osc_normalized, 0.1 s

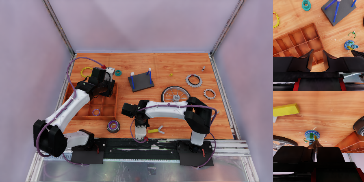R 165 4 55, 14 1 -99, -6 100 0, 3. L 283 197 152, 59 -22 -78, -35 -94 0, 37. Camera -181 8 936, 51 3 -86, 2 -100 -2

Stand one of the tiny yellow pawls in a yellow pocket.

[0.002, -0.002, 0.000, 0.000, 0.000, 0.000, 1.00, 0.000, 0.000, 0.000, 0.000, 0.000, 0.000, 0.19]
